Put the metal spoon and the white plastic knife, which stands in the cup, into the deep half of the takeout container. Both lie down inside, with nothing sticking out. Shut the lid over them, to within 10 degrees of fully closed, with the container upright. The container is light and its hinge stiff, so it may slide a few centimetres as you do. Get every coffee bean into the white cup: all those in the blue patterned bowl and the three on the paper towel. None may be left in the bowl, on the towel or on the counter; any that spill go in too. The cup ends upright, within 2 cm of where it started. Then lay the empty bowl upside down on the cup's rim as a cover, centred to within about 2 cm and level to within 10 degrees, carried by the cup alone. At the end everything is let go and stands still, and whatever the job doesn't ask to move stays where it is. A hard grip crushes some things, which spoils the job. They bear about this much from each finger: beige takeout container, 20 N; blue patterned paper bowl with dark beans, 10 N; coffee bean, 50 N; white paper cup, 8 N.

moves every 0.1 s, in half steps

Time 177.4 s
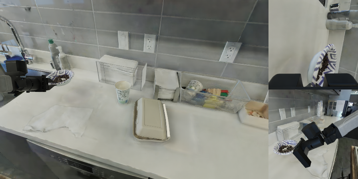C538 R395611406502557582503418557008

R499462490
R501464492506504501500
R501474496506504501500
R498490498
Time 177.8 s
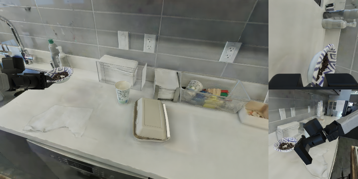C538 R396606405502555583503417555008

R498502500
R498506502
R500506502
R500506502
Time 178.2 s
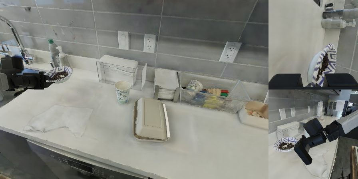C538 R395606405503555584504416555008

R500506502
R500506502
R500506502
R500504502
R498504502
R500504502
R500504502
R500504502
R500504502
R500504502
R500504502
R500504502
R512498504500504502500
R526492504499508506500
R561476508502520512500
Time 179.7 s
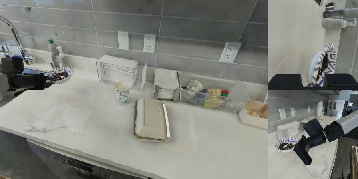C538 R396606405504555583505417555008

R591460512504532519500
R621448517505542525500
R631444516506548527500
R628450509504548529500
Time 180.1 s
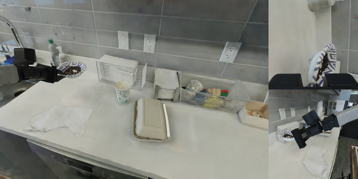C538 R411599408513553584522416549008

R623462505500546530500
R621470500498546530500
R621472498498546532500
R614478493499546536500
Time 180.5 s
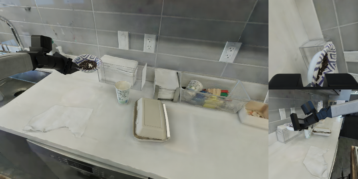C538 R433589412527552581547420536008

R605482488499546538500
R591492482502544545500
R580500479503542549500
R568510475507540553500
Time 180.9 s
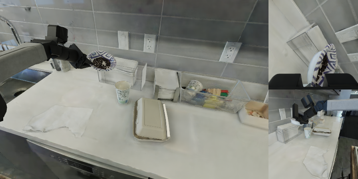C538 R449585412535554576569430518008

R560514476508538558500
R550516477510534560500
R543514478514530558500
R529514478515520553500
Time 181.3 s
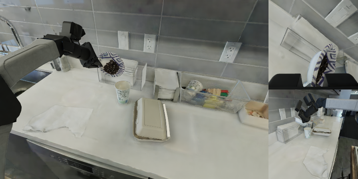C538 R459586409535558574586449499008

R517512480516512547500
R506510487517506541500
R500508488519500539500
R498498488520498533500
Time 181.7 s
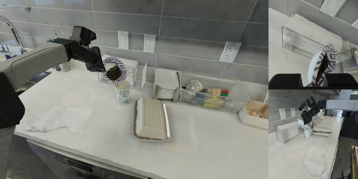C538 R462591407529560574593465492008

R501478490524498528500
R501454490526500520500
R502456488520500515500
R499458492515498510500
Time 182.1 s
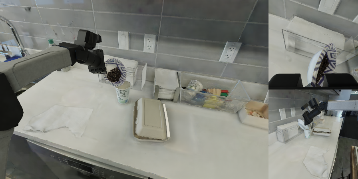C538 R463593407523558578597477489009

R495460491511498506500
R495462491510498503500
R497462492510498501500
R497462492510498501500
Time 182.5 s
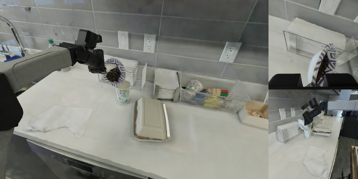C538 R462592407521558579597480489009

R499464492508500499500
R503468494508500499500
R502478498506500499500
R502494500
